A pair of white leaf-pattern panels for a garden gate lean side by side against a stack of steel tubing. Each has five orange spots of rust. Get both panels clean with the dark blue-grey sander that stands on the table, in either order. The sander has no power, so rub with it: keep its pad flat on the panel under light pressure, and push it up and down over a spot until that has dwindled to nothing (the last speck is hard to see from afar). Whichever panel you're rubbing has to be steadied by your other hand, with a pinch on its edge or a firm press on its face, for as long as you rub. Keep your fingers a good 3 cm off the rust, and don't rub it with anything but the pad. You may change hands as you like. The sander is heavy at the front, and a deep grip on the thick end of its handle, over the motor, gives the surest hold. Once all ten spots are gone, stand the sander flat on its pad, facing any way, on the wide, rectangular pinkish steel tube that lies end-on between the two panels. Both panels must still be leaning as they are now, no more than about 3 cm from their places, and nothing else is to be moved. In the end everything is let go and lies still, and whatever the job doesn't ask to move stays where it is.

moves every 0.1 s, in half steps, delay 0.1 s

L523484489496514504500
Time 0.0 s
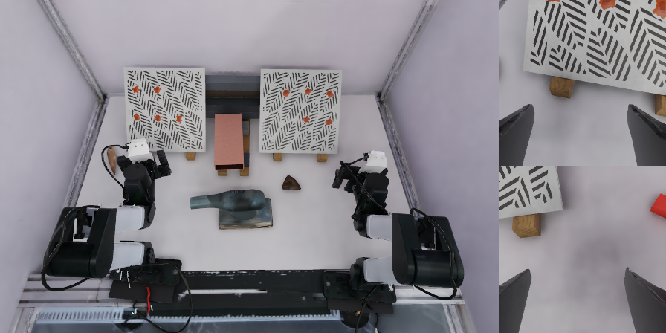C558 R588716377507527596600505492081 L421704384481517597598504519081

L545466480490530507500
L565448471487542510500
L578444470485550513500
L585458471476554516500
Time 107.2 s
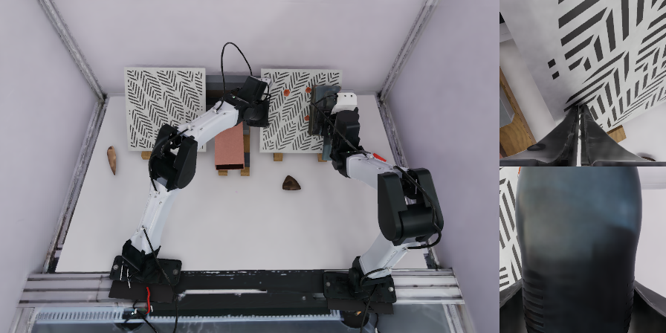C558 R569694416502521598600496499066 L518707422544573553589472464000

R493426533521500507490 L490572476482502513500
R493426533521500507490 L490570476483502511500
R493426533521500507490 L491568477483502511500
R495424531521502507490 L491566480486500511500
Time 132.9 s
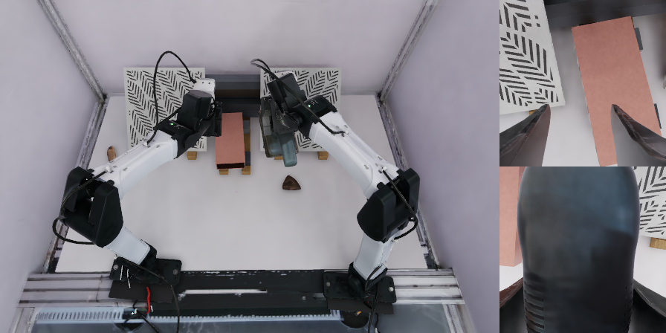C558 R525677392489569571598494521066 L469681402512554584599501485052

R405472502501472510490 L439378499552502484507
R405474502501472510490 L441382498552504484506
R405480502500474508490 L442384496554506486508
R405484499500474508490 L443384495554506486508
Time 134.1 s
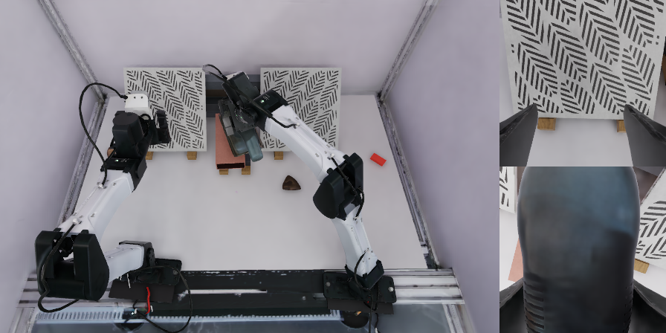C558 R497685400478572566592493539066 L429676396497529596600503502077

R455476483499488510490 L496396499544514498500
R456474482499488510490 L506394500544516498500
R457474480499488510490 L510394501541516498500
R463476478497488509490 L511396500541516498500
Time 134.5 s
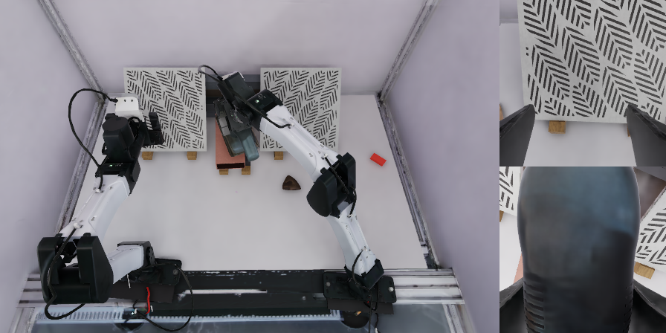C558 R494686401477572566592493540066 L423675395496525597600503504080

R464476476497490509490 L511398500540516500500
R466474478497490509490 L513400499540516500500
R465474479497490509490 L513400499540516500500
R469472478499490510490 L520400500538516501500
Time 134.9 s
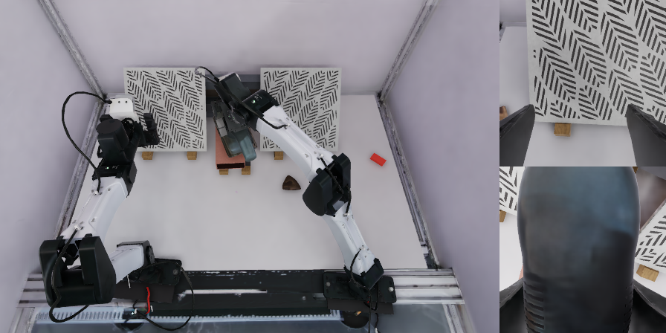C558 R492688401477573565591493541066 L420675394495522597600502504080

R473470476499490510490 L524400501537516500500
R477470475499490510490 L528400503535516501500
R477470475499492510490 L528402503535516501500
R477470475499492510490 L527402501535514501500
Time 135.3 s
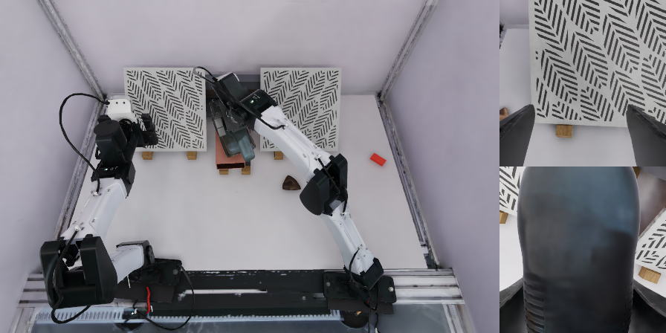C558 R491688401477573565591493541066 L419675394495521598600502504080

R477470475499492510490 L527402501535514501500
R479470476499492510490 L524410501533514501500
R484470479497492509490 L520432503524510501500
R491470486500496508490 L514456506514506500500
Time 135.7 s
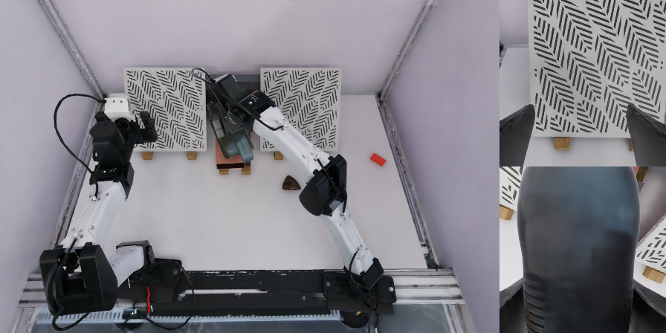C558 R489688399474573563590494543066 L421667394499511599600502500080

R499470496501498507490 L507476507506504500500
R504478504504502504490 L503482506
R506480506504504504490 L501488504
R507480507504504504490
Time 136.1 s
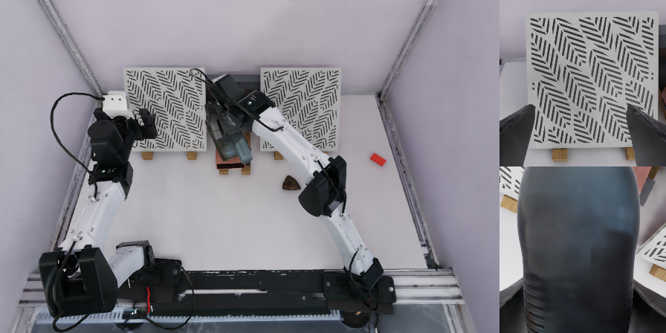C558 R488687397472574561589496546066 L422662394502506600600502498080

R507480507 L499508501
R506480506 L499508501
R503482503 L499508501
R503482503 L497506500
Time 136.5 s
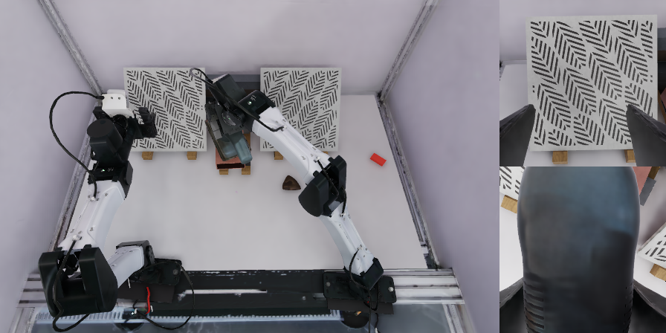C558 R487687397472574561589497545066 L422662395502505600600503498080

R503482503 L499506499
R503486503 L499504499
R501492504 L499504499
R501500504 L499504499
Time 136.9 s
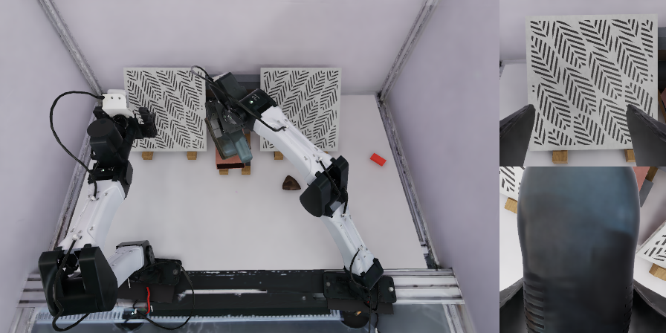C558 R488684397471573562589497545066 L422662395502506600600502498080

R500508506
R500512506
R500512506
R500512506
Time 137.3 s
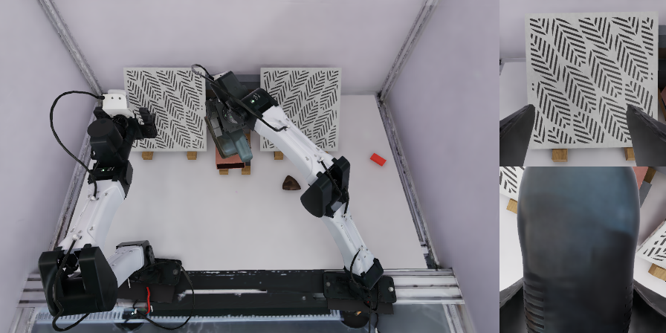C558 R488683397470572563589498545066 L422663395502507600600502498080

R500512506
R499512504
R499512504
R496508504
R496502504
R494500506
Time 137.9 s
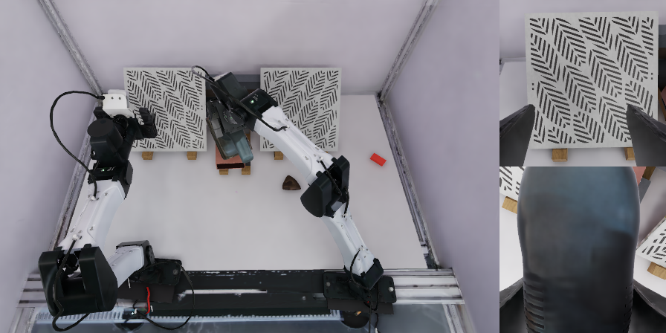C558 R488685397471573562589497545066 L422663395502507600600502498080

R494500506
R494498506
R494498506
R494498506
R494498506
R494498506
R494498506
R494498506
R489526511496498499490
R483556520490496496490
R482560518490496496490
R489578511489496494490
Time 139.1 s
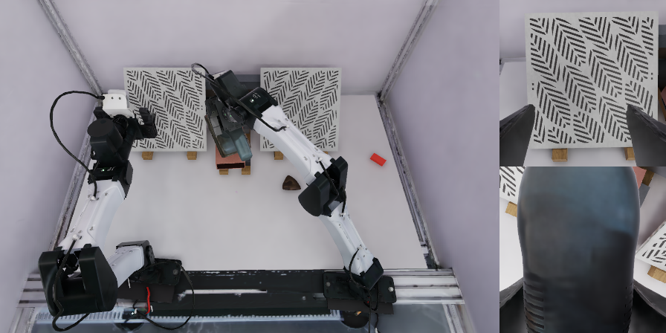C558 R487683399470571564590498544066 L422663395502507600600502498080

R499590496484494490490
R500592486482494490490
R503576480483494492490
R503566472482492490490
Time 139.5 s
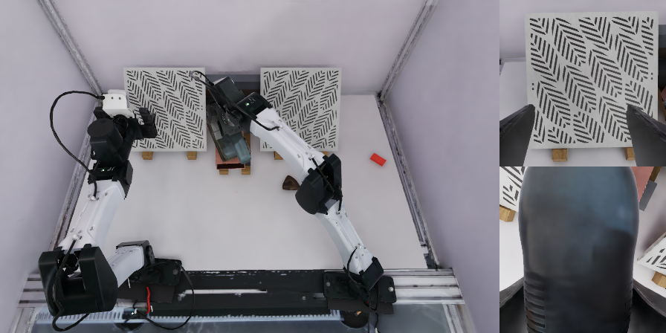C558 R488693401473575561590497543066 L422663395502507600600502498080

R510580462476492485490
R514592457472492480490
R518602453469492478490
R517602455469492478515
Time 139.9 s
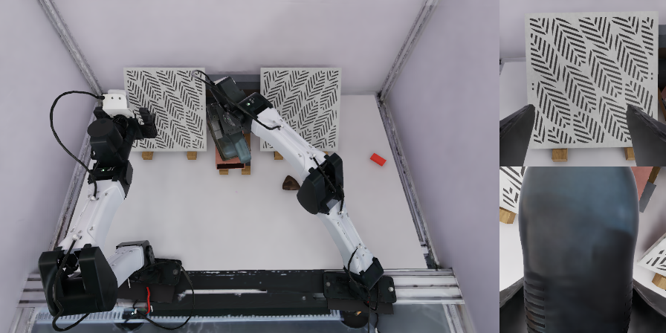C558 R488693402473574562590497543066 L422663395502507600600502498080

R517602455469492478515
R517600455469492478515
R525614443462492473500
R531636438455492466500
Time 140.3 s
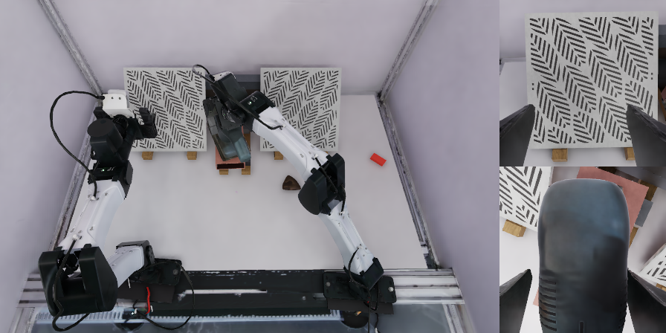C558 R486688404469568566590499543079 L422663395502507600600502498080

R532646436453492465500
R534642438453492465500
R532634442457492466500
R539568426472494475500
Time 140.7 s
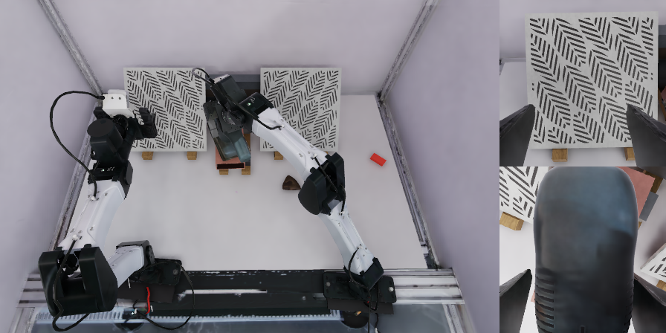C558 R486692402470572563590499544080 L422663395502507600600502498080

R549514411483496480500
R560476394491498483500
R562434389499498487500
R567390418516504501500
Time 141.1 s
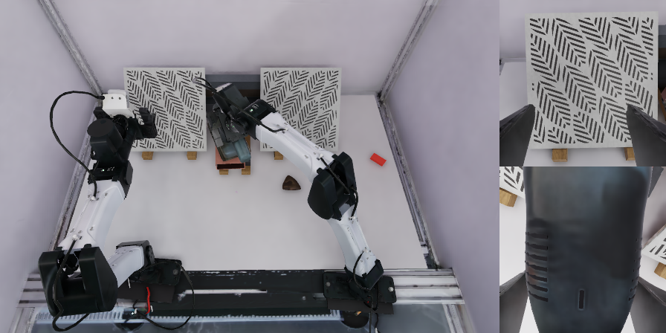C558 R490694393472576559588497547080 L422663395502507600600502498080

R580352447531512511500
R572376473528514511500
R576376488531518514500
R581388495531520514500
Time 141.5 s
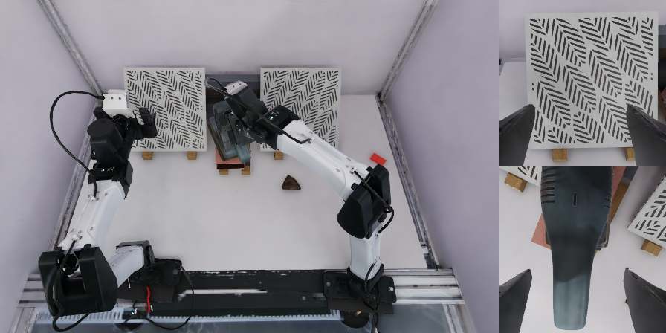C558 R497676385467566567589497546080 L422663395502507600600502498080

R600420495531526508500
R612424498535528510500
R599434505533526507500
R599450514534528505500
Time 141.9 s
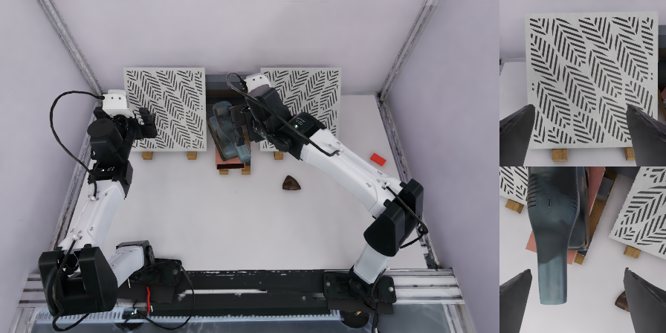C558 R505667383468555577592498540080 L422663395502507600600502498080

R601468521535530504500
R591490516528528500500
R598486518531530500500
R599472519537532503500
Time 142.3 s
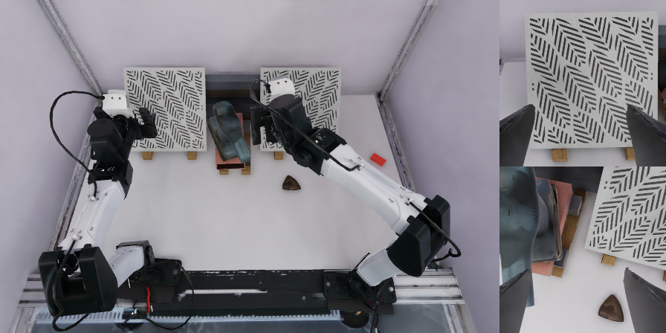C558 R518664385475540588596496528080 L422663395502507600600502498080

R589474515531528503500
R595472515533530504500
R588470516533528504500
R588480514531526503500
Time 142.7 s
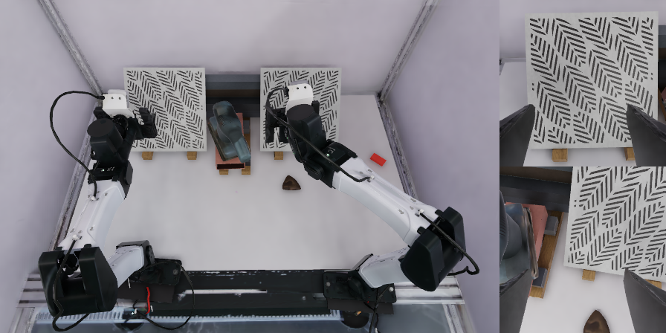C558 R529663388484526595598495517080 L422663395502507600600502498080

R568482508521522501500
R558478507520518500500
R552478504517518500500
R555488501514516500500
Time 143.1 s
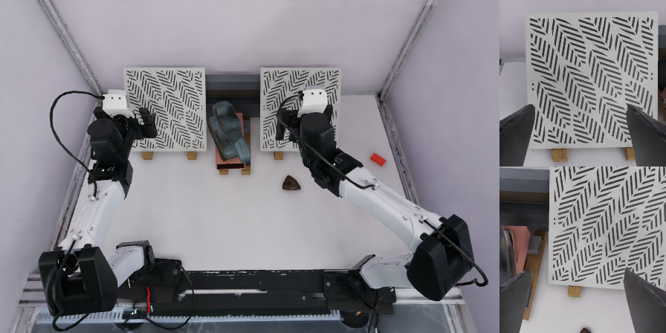C558 R537662390491514599599496509080 L422663395502507600600502498080

R554492502511518500500
R547492501510516499500
R542494500508514497500
R544496498506512497500
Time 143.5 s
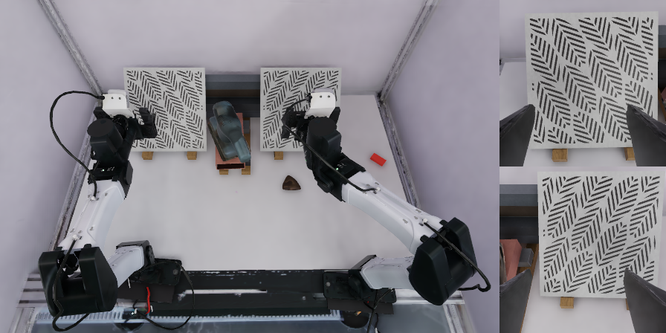C558 R541661391496507600600497504080 L422663395502507600600502498080

R544496498506514497500
R541496498504512499500
R533498496503510497500
R527502496499508496500
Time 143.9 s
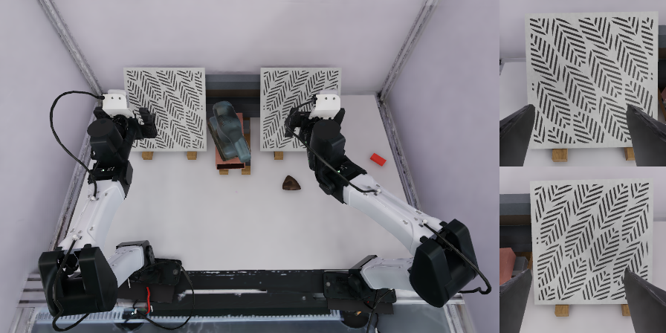C558 R544660392499503600600498502080 L422663395502507600600502498080

R524502496497508494500
R523504494496508496500
R523504494496508496500
R523506494496508496500
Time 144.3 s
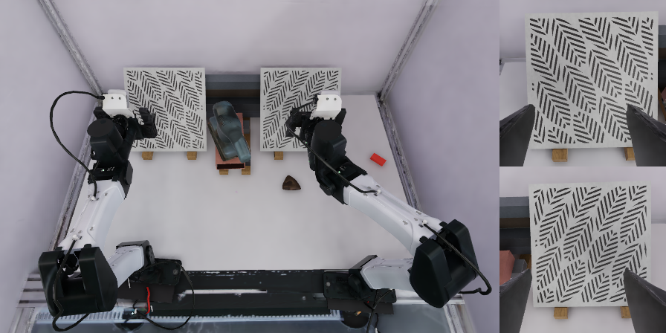C558 R545660392499501600600498501080 L422663395502507600600502498080

R520506494496506496500
R516510496494504494500
R508516497493502496500
R501518499493500496500
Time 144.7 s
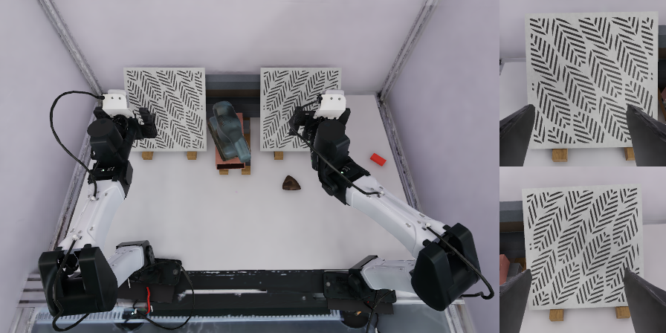C558 R547658392502500600600498498080 L422663395502507600600502498080

R499514499
R497508500
R497502500
hold
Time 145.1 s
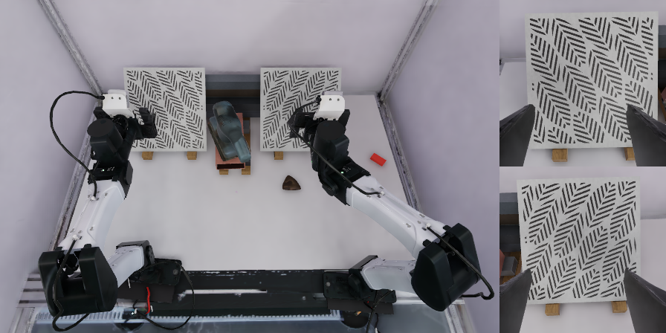C558 R548661391503504600600496498080 L422663395502507600600502498080

R496498501
R496498501
R496498501
R496498501
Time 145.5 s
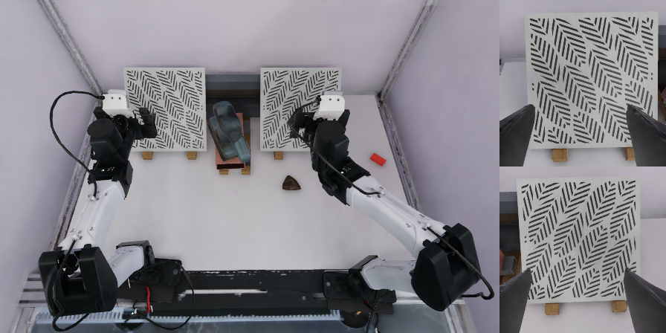C558 R548661391503504600600496498080 L422663395502507600600502498080

R497498503
hold
hold
R496498501
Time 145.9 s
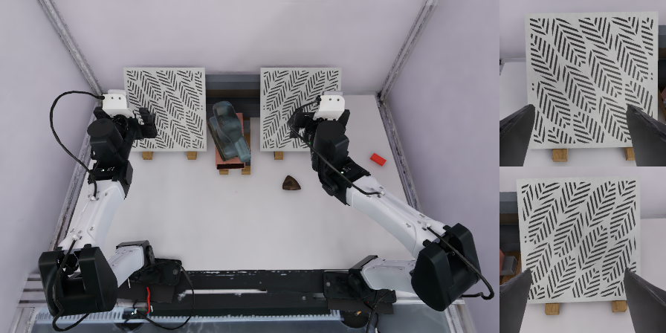C558 R548661391503504600600496498080 L422663395502507600600502498080

R497498500
R499498501
hold
hold
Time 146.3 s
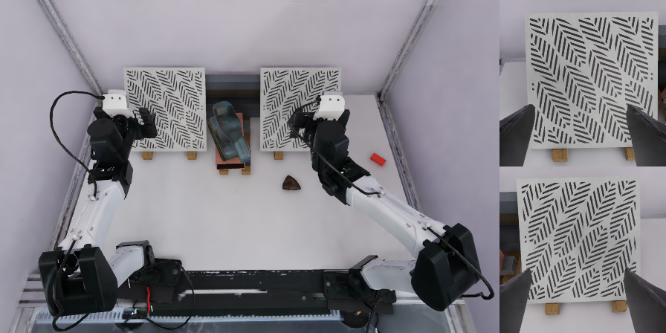C558 R548661391503504600600496498080 L422663395502507600600502498080

done
